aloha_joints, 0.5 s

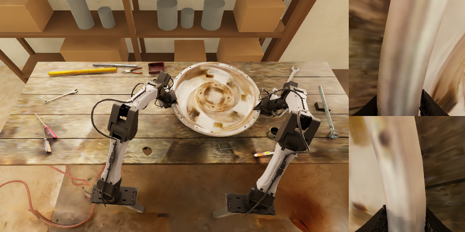R joints -21 133 112 -61 -29 5, 478 -403 54, 28 41 -87, -33 -81 -48, 31. L joints -21 136 114 -44 20 -45, 494 62 49, 22 -45 -86, 28 -82 50, 33. Camera -114 27 930, 51 3 -86, 6 -100 0
[-0.360, 2.378, 1.982, -0.773, 0.349, -0.789, 0.36, -0.363, 2.326, 1.949, -1.063, -0.498, 0.081, 0.33]

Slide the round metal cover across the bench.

[-0.332, 2.472, 2.342, -1.089, 0.371, -0.750, 0.00, -0.308, 2.345, 2.149, -1.275, -0.465, 0.152, 0.00]
